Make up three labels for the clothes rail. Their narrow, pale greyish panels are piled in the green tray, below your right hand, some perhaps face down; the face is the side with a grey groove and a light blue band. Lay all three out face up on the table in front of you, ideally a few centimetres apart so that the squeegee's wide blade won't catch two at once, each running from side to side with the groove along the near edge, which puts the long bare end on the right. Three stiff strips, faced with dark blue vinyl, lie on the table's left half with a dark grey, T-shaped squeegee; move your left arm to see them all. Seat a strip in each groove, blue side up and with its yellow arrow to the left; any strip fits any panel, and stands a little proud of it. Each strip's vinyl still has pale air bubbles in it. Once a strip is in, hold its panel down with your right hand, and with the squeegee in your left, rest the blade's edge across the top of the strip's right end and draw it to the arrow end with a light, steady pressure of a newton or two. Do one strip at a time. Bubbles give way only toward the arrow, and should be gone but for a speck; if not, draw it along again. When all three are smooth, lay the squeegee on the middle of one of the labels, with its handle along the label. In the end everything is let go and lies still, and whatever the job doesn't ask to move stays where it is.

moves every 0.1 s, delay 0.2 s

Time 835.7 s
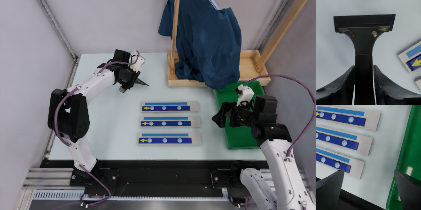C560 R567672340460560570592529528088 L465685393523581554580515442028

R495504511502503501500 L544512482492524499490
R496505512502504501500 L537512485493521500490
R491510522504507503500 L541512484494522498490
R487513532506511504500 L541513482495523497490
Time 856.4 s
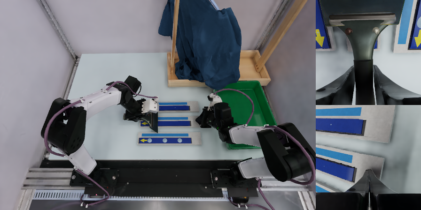C560 R548708354460560569591538519000 L472700350539592500502499400028

R503506496 L452501482494502509490
R503506496 L455501481494502509490
R503506496 L463501480494502508490
R503506496 L469496481496502506490
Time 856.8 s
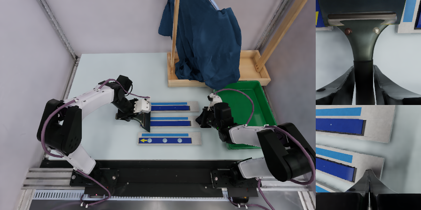C560 R548708354460560569591538519000 L462701351536593499502498400028

R503506496 L473492481497502504490
R503506496 L475489482498502503490
R503506496 L480490483497501502490
R503506496 L487490484498502502490
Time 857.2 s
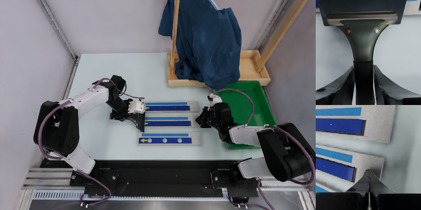C560 R548708354460560569591538519000 L456700350533594500501500400028

R503506496 L490491484498502501490
R503506496 L490490485499501501490
R503506496 L490488486499501500490
R503506496 L489488486499500500490
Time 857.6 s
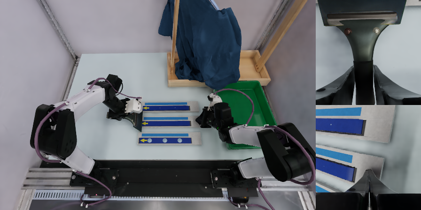C560 R548708354460560569591538519000 L455697351533594502500502400028

R503506496 L490491485
R503506496 L491494484
R503506496 L493496484497501500490
R503506496 L493496484496500500490
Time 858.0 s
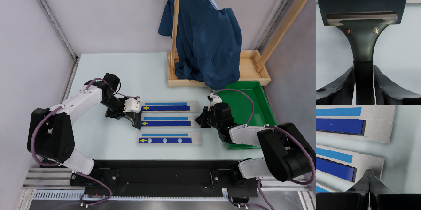C560 R548708354460560569591538519000 L454695351534594505500505400028

R503506496 L493497484496500501490
R503506496 L494497485496500501490
R503506496 L495498486496500500490
R503506496 L496499489497500500490
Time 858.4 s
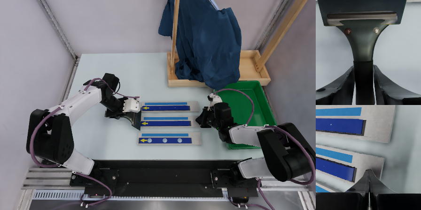C560 R548708354460560569591538519000 L453694350534594505500505400028

R503506496 L497501493
R503506496 L500501497
R503506496
R503506496 L502500501
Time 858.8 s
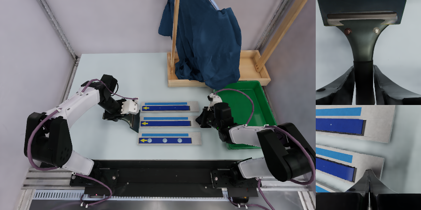C560 R548708354460560569591538519000 L451694347533594502500502400028

R503506496 L502500501
R503506496 L502500501
R503506496 L502500501
R503506496 L502500501
R503506496 L502500501
R503506496 L502500501
R503506496 L501500501
R503506496
R503506496
R503506496
R503506496
R503506496
R503506496
R503504496499501499500 L501497502501500500490
R503502497 L501494501502500499490
R502495499502501500500 L501486502506500498490
R501489500504501502500 L501478503509500497490
R501481498504501502500 L502471503512500495490
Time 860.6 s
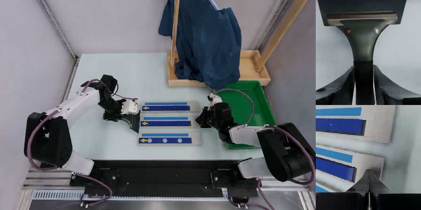C560 R548708354460560569591538519000 L452694347534594503500503400028

R500472496504501502500 L503469503513500495490
R497465484500499502500 L512472502509500496490
R494462475495498502500 L520475502506500497490
R490469465490494505500 L531483499501500499490
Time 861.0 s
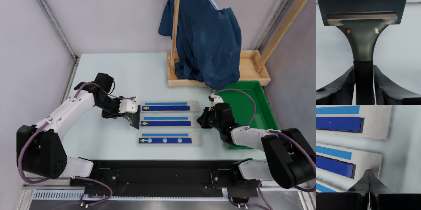C560 R550705352463561570592536517000 L452684348538591515500516401028

R487478458487492508500 L540485499
R488489459486492509500 L535487501499497500490
R486498462487492510500 L534494499498495502490
R485501469490493511500 L534501499498493503490
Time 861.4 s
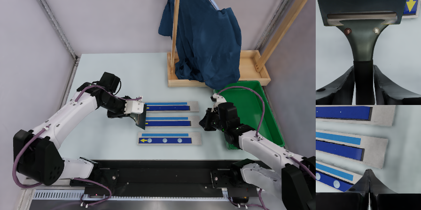C560 R550699344461566564591537518000 L462681345541590514496517402028

R484502475493494511500 L535503498499493503490
R486506482496496510500 L539502499500494502490
R487508489499497509500 L540501501502493502490
R487506496501498509500 L540501504502493502490
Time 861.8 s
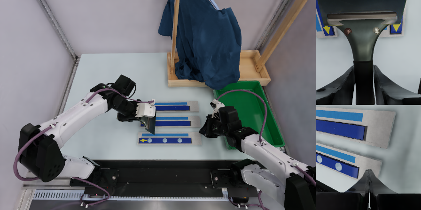C560 R549703334456573552589542517000 L474683340540591508494511401028

R486501502504498509500 L543501503503493501490
R485495506505498509500 L544501503503492500490
R485491508506498509500 L543501504503492500490
R485489507506498509500 L546501503503493500490
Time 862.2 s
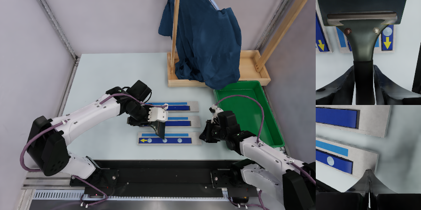C560 R550708331456575549589543515000 L485685336538592505494508401028

R486489506506498508500 L548501503503493500490
R486489505505498508500 L546501503503493500490
R487488505505498508500 L547501501503493500490
R487488505505498508500 L547502501503493499490
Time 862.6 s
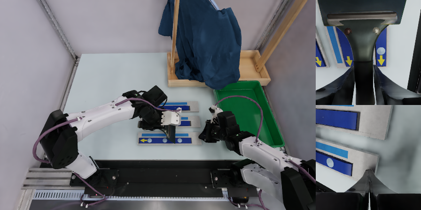C560 R549709331455574550589543516000 L497687332536593503495506400028

R488488505504498508500 L546502501503494499490
R489489504504498507500 L544506501503494499490
R491490504504499506500 L540508503503494499490
R494493503503499504500 L531506506504494499490
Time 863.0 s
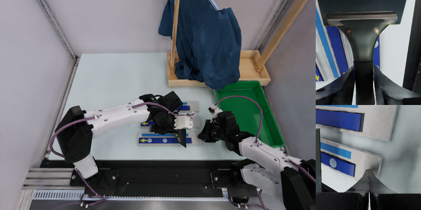C560 R548708332452572550587546517000 L509690328535594502495504400028

R497496502 L523510508505494499490
L516511511505495498490
L514509512506495498490
R502502500 L511511511505496499490
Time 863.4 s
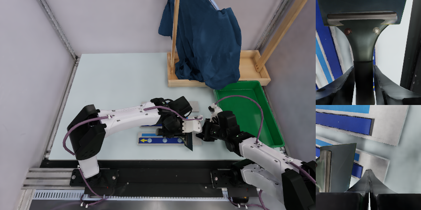C560 R546705333448568552585549520000 L516694326535594501497502400028

R502502500 L507513509505496500490
R502502500 L501513506504497501490
R502501500 L497511504503497502490
R502502499 L496507503503497502490
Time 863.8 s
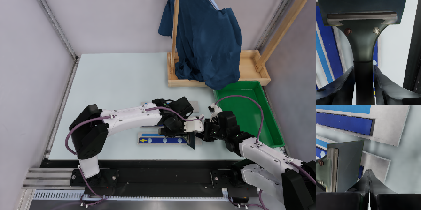C560 R546705333448568552585550520000 L518695327537593503498504400028

R502501500 L498503504503497502490
R502501500 L497501504504497501490
R501501499 L496499503504497502490
R501501499 L495499503503497502490
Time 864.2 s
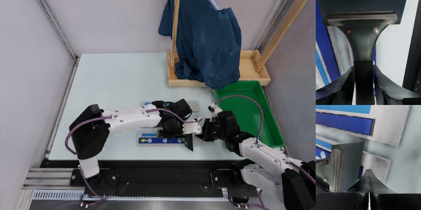C560 R546705333448568552585550520000 L516697326535594502498502400028

L498497504504497501490
R501501499 L499496504504497500490
R501501499 L499496504504497500490
L499495505504497500490
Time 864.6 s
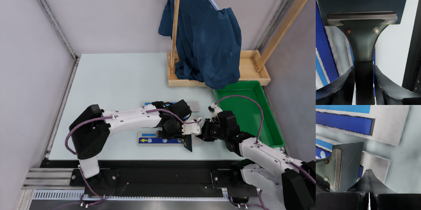C560 R546706333448568552585549520000 L515698326534594501498502400028

L500494505504497500490
L501493505504498499490
L502494504504498499490
L502495503
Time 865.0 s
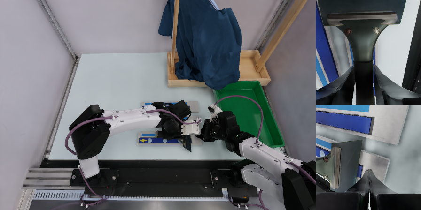C560 R546706332448568551585549519000 L514699326533595502499503400028

L502497502
L502500502
L502501501
L502501501
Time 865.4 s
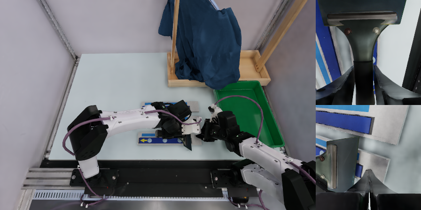C560 R546706332448569551585549520000 L514697327533594506500506400028

hold
hold
hold
hold
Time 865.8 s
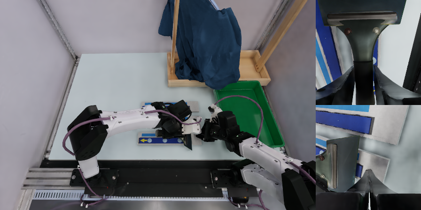C560 R546706332448569551585549520000 L515697327533594506501506400028

R501502500499501499500
R502504499499501498500
R505509498497501497500
R508513496495501495500
R508515495494500495500 L491505497497501503490
R507514495495500495500 L481510494495501506490
